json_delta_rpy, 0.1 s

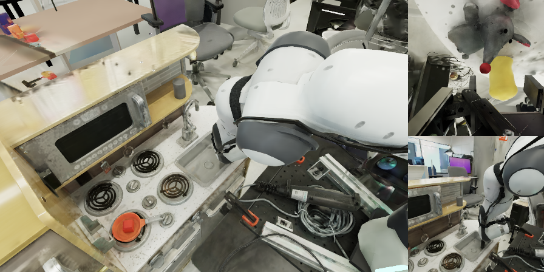R 576 -250 34, 31 -59 -75, 89 46 1, 60. Camera 204 388 755, 46 -47 -75, -71 -70 0

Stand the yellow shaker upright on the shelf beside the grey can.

{"arm": {"position": {"x": 0.5, "y": -0.5, "z": -1.1}}}
